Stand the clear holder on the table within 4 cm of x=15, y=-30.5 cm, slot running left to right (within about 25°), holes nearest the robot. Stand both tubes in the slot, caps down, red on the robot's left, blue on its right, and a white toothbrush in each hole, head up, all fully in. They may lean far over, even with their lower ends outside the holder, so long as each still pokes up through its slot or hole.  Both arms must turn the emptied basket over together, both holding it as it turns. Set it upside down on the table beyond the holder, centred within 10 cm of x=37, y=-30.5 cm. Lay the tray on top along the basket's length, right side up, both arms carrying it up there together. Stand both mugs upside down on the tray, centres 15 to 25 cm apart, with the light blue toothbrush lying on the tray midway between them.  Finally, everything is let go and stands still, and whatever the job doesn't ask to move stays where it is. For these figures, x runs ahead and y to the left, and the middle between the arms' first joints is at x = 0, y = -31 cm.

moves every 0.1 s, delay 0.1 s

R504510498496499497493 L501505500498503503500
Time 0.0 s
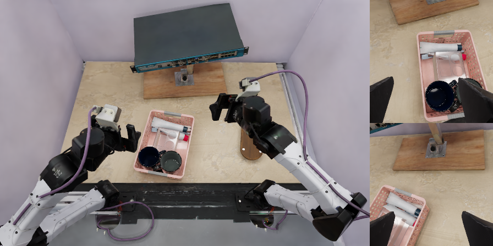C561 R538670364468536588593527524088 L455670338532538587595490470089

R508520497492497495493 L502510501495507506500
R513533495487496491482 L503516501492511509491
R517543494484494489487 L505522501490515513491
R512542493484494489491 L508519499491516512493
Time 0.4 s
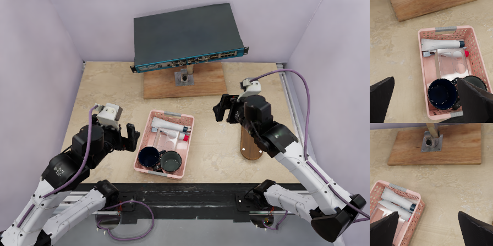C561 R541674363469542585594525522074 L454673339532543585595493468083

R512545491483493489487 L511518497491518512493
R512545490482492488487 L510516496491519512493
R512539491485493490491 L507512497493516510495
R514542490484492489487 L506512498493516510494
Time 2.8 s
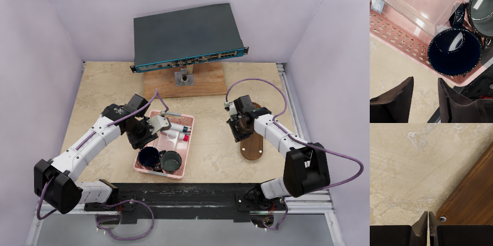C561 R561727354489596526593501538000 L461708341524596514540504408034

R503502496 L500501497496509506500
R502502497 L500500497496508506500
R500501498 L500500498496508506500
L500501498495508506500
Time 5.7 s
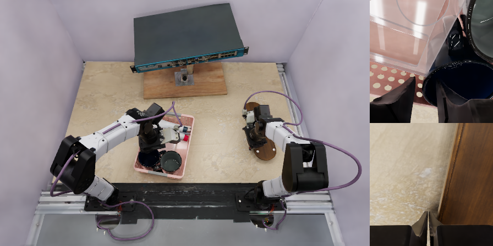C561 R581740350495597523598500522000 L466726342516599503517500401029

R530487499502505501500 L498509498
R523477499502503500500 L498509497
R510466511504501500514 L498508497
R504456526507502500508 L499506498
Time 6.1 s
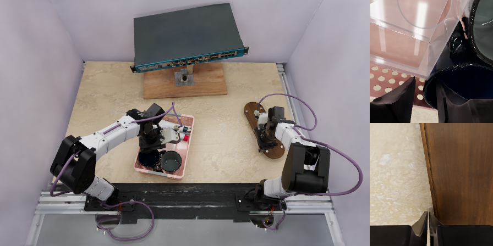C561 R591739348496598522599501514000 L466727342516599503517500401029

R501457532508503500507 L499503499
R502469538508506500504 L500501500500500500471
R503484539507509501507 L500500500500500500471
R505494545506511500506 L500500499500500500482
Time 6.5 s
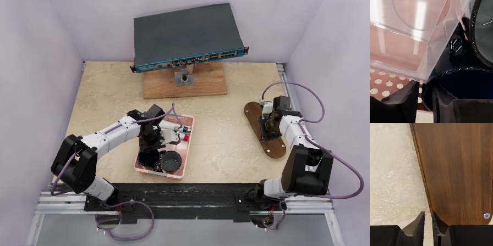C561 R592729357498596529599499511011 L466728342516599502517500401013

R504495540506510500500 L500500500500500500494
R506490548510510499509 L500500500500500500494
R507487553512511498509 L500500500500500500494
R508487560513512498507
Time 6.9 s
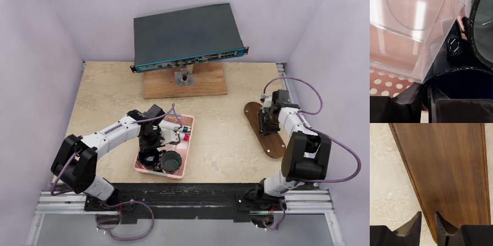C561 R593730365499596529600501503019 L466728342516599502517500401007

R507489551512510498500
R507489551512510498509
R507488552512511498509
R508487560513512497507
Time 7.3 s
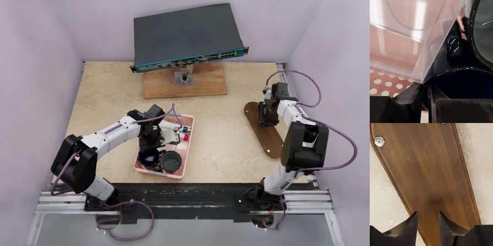C561 R595730377502594535600500494028 L466728342516599502517500401007

R507488552512510497500
R507488551512511498509 L499499498
R508487552512511498509 L499498495
R509486560513513498506 L498497493
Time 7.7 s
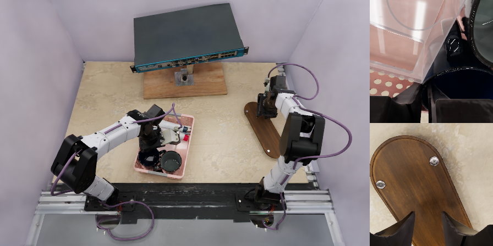C561 R597731389507592539599499485037 L466728342516599502517500401007

R507487551512510497500 L498497493
R506487551512511497509 L498497494
R507488551512511498509 L499497494
R508487558513512498506 L499497494
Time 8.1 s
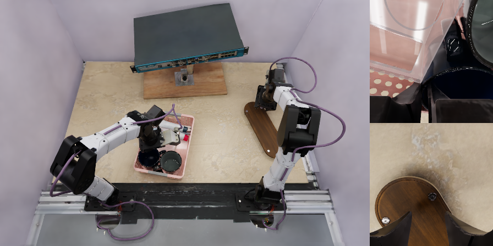C561 R599731401511589544597499476046 L466728342516599503516501401007

R507500549511511498500 L500497495499503500494
R505511537510509498500 L501497495499506500494
R499518520507505498500 L501497495499506499494
R495521511506502498500 L501497495499505499494
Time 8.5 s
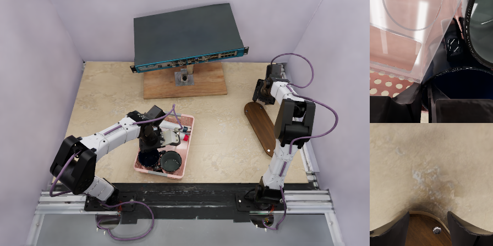C561 R601734412516586548595500469049 L466728342516599503514501401007

R485520494501497499500 L500497495498503499494
R477513484498493500500 L500497495
R470505478496489501500 L500497495
R467495478497486501500 L500497495
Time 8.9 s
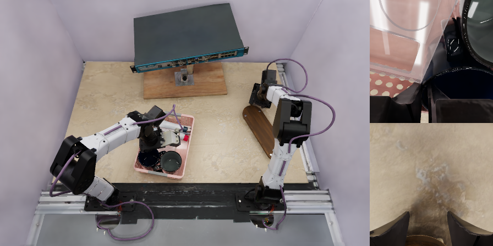C561 R598741410515586548595500470049 L466728342516599503512501401007

R463495472495482501500 L500486495
R461496469494481501500 L500475495
R463496466493480501500 L500461496
R466496465493481501500 L501448499
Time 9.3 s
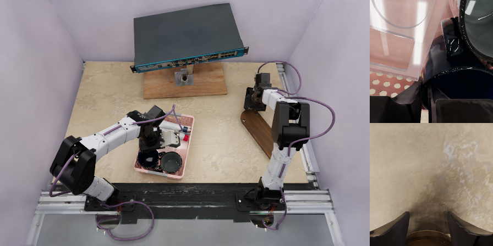C561 R589741404509588547599499483049 L466726340516599501511499401007

R475495472494485501500 L501454500
R478495473495486501500 L501453499
R480495475495487501500 L500453498
R479495472495486501500 L500447499
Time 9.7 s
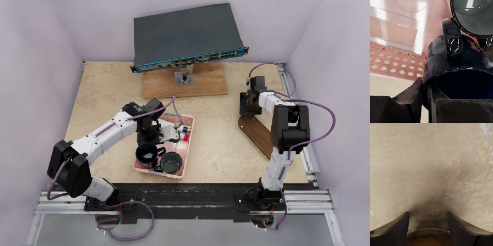C561 R582741397502590543600499497049 L466714341516599501510499400007

R482495477496489501500 L501458500
R481494475497488501500 L501459500503498498494
R480494472498487501500 L500460498504497497494
R481494472498487501500 L501459500506497496494
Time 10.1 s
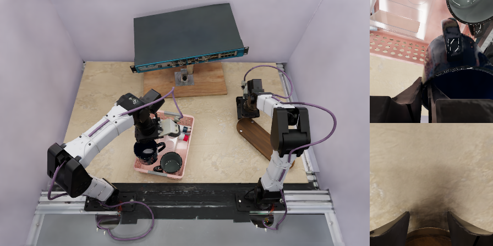C561 R578741391499592539600499507049 L466702341517599502509500400007

R479494468499485502500 L504464506513496490494
R479494467500483502500 L505473507517495487494
R479489465501482502500 L506480508521494484494
R478484466501482501500 L509484512523494482494
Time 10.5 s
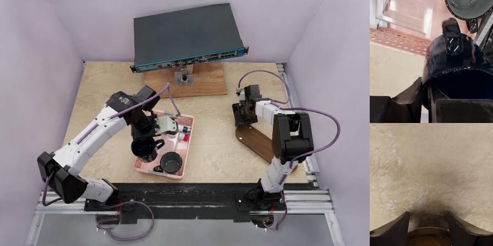C561 R573741381493593536598499519049 L466694340523597510510508401007

R481469481501487502500 L513487517523494482494
R484456492501492503500 L516486522522494483494
R486449499500496504500 L517485525522493483494
R480446497497499508500 L517483527523493483494
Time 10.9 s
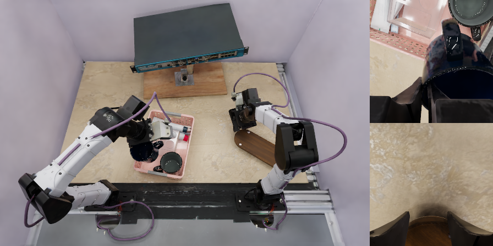C561 R569736374489594534595500530049 L466693338534591525513521403007

R473446490493502512500 L517481527524493482494
R471453482490503514500 L516479527523493482494
R468456476488505516500 L517476528524493481494
R467456473487506517500 L518474529525493480494
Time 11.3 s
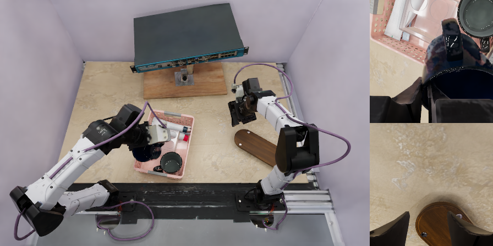C561 R564723374483594528595509529049 L467694339542583537517533407007

R468458474488506517500 L518473528524493481494
R466454475488507517500 L518470528525493480494
R465453475487507518500 L518466529526492479494
R466455476488507517500 L517466529525492479494
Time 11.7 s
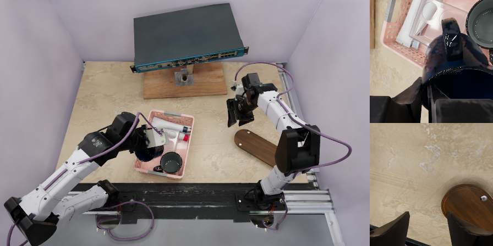C561 R557715368472595517595524520049 L468695340549573548522543412007

R464456476486507517500 L517463529526492477494
R462458475484507517500 L518460530528492476494
R465462478485506515500 L517459529526493477494
R462463480483507515500 L517455528527493476494
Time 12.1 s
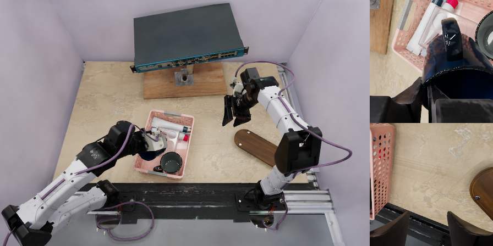C561 R549705363461592509592538511049 L469696342554561558528552419007

R460467479479508514500 L517451529529492474494
R465471482481507512500 L516451527527493475494
R462469482480507513500 L514450524525493476494
R460467482478508513500 L512445524524493476494
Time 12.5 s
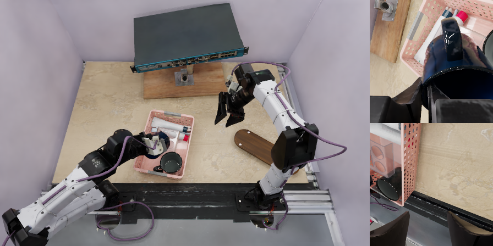C561 R539698359453588498588547499049 L472697344559547565533559427007

R465470485482507511500 L511446522522493477494
R461470485480507512500 L509449520519494480494
R459469483478508512500 L507450518516494482494
R465472486481506510500 L506451517515495483494
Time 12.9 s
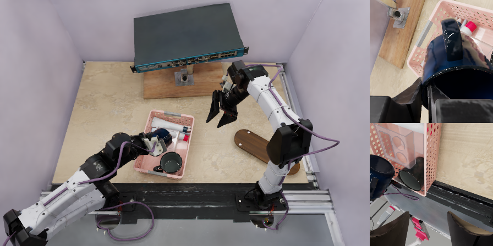C561 R530692356445583487584553485049 L473695346561538569538563432007

R461470487479507511500 L506454515514495484494
R459468487477507511500 L505455515513495485494
R466471489480506510500 L505458514512495486494
R462471488478506510500 L505461512511496487494
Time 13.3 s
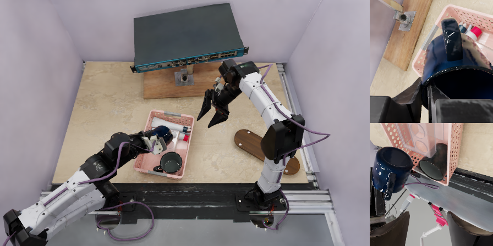C561 R520687354439576477579555472049 L473693347561534572541564435007

R462471487476507510500 L505465510510497488494
R466472489479506509500 L505469508509499490494
R467472490480506509500 L505473506508500492494
R471473491482505508500 L505478504506500494494
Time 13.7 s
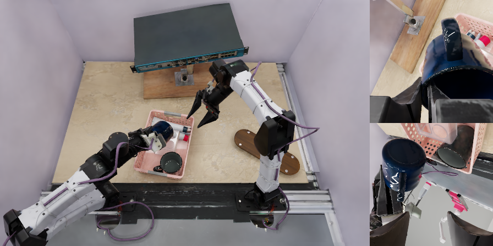C561 R510684352434568468574553458049 L473688349560527575547564439007

R472473493483505508500 L504483502505501495494
R474476493484504508500 L502487501503501497494
R479478493486503507500 L501493500
R482480494488503506500 L501498499
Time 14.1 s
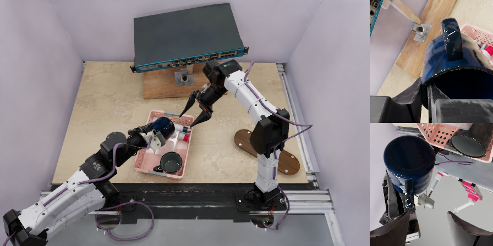C561 R504681351430561463570549449049 L474684350561520576550565442007

R484480496491502506500
R484480495491502506500 L500502499
R484481496492502507500 L500503499
R485481496492502507500 L500503499
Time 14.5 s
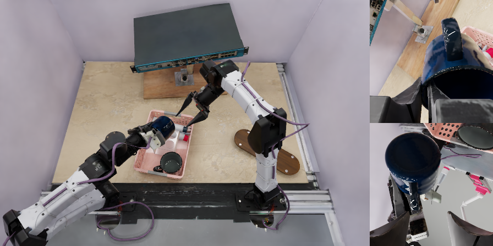C561 R501679351429557460569546443049 L474683350562519576551565443007

R487482496493501506500 L500503499
R489484497494501506500 L500503499
R491486497496500505500 L500503499
R493486497497500505500 L499503500
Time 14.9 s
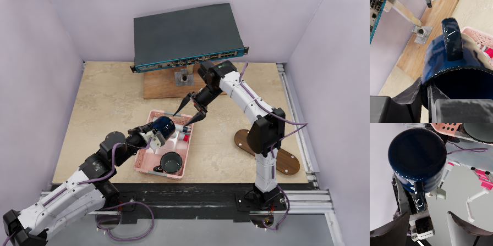C561 R499678350427555458567544440049 L475683350562519576550565442007

R494486497497500505500 L499503500
R494487497498500505500 L499503500
R494487497498499505500 L499503500
R495488498498499505500 L499502500
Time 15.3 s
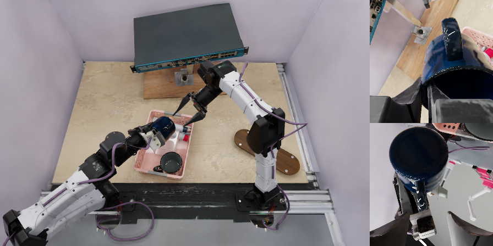C561 R498677350427554458567543439049 L475683350563519576550564442007

R496491499499499504500 L499502500
R499496499
hold
hold
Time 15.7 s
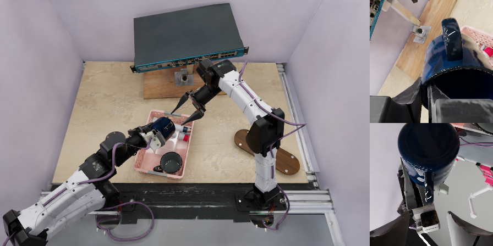C561 R497674350425550457565546439049 L475683350562520575550564442007

hold
hold
hold
hold
hold
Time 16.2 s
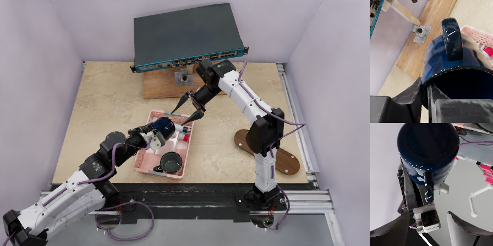C561 R497674350425550457565546439049 L475683350562520575549565442007

R494504494
R487508489500501500500
R482511486
R481509486
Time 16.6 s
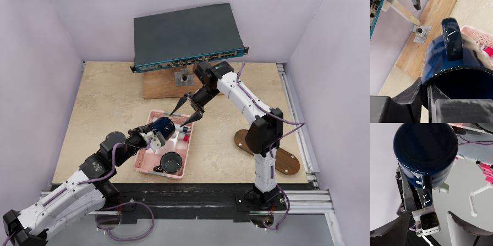C561 R495677348426550455566543438049 L475683350562520575549565442007

R482501490504502503500
R484499493505503503500
R490497496505503503500
R495495499504503502500
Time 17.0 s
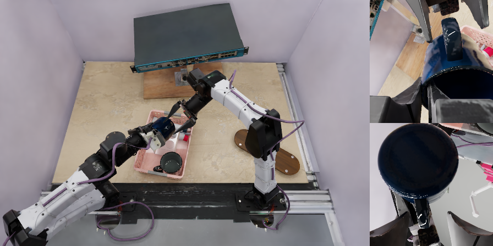C561 R489681344426549454567542438049 L475683350562520575549565442007

R499493501504502502500
R501493500504502502500
R502493499504502501460
R502493499504502501460
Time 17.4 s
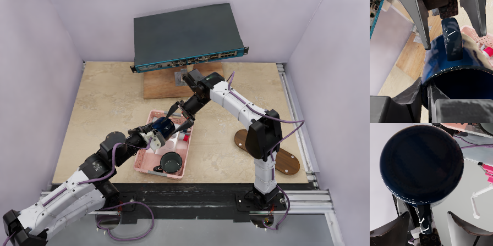C561 R488681344425549455566543438043 L475683350562520575549565442007

R503493499503501501463
R502496500502501500489
R502498500501501500489 L499502501
R501499500501500500489 L499502501
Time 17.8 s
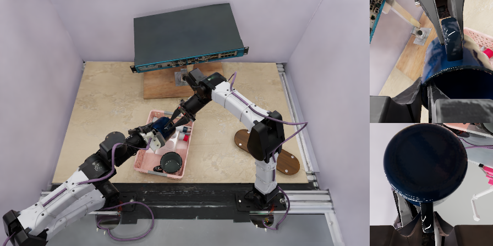C561 R488680344425550457565545438012 L475683349563519575549565442007

R501498500 L498502501
L498503501
L498503501
L498503501
L498503501499498501526
L498502501499498500526
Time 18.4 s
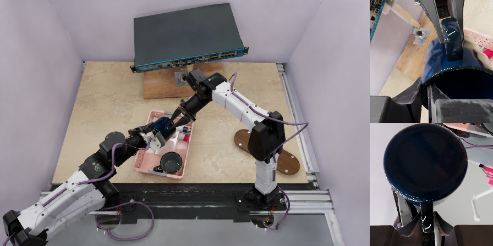C561 R488680344424550457565545438012 L475683349564519575549565442008

L498502501499498500523
R499495500 L501506498
R499495500 L502507498
R499495500 L502507498
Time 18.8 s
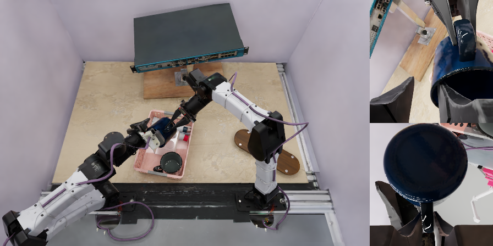C561 R488681344426551457565544438012 L474681350561517577552565444032

R499496500 L501507498
R499496500 L502507498
R499497501 L502506498
R498497501 L493504488
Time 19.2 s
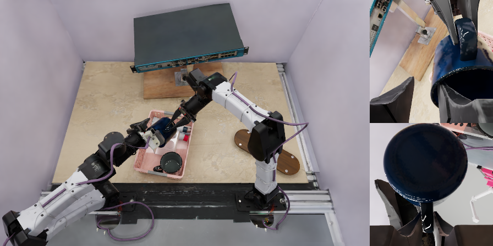C561 R489681344426551457566544439012 L474681350561517577552565444032

R498497500 L485501477
R498498500 L478501467496500502500
L475501461494498502500
R509501505503501499490 L489512473486493503500
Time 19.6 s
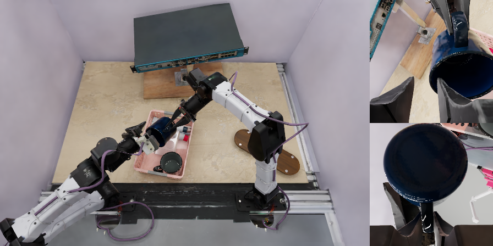C561 R488680344425551458565545439012 L470678344563514577553564445032

R518504510507501496490 L501526486479487505500
R531508515513500492490 L508533498476482506500
R541511520517501488490 L509534505476479506500
R540513518517501487490 L503525506482480504500
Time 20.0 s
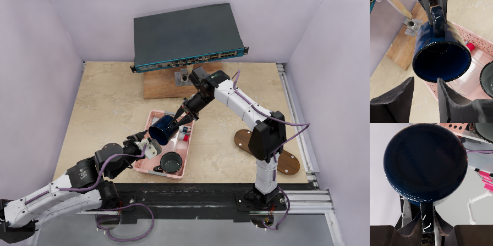C561 R492680346426554460566547441012 L474682338559529576555555437032

R542516516518500484490 L503517504484481500500
R544517514519499483490 L506515502484483499500
R540513512518499485490 L507513501486485499500
R545513515519500484490 L510517500484486500500
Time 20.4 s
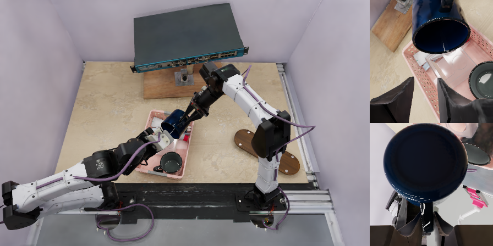C561 R502684352431566470570549448012 L478687339546542578565545438032

R547515517520500483490 L510519499483486501500
R543516515518500484490 L508516498485487501500
R545519516519500483490 L509515498485486500500
R547522516519500481490 L508518497484486501500
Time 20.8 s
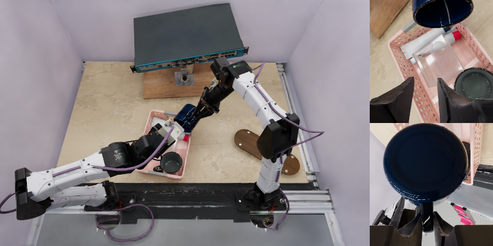C561 R513685358437576483574551455012 L483691340537555575572535440032

R544523514516500482490 L506515497485487501500
R547526518517500481490 L508516497484487502500
R549529521518500481490 L508518496482487502500
R545528520517501482490 L507517495483489502500
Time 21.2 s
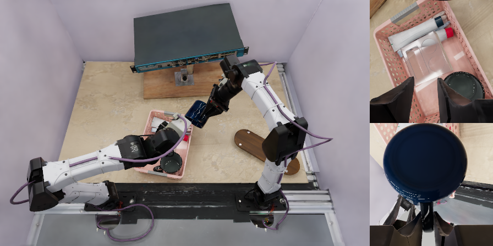C561 R523688362446584494579549463012 L489694341528564571579526445032

R548528522519501481490 L507519495482488502500
R548527524520501481490 L505520495481487502500
R545526523519501482490 L505518496483488502500
R548527526520502481490 L506519495482488503500
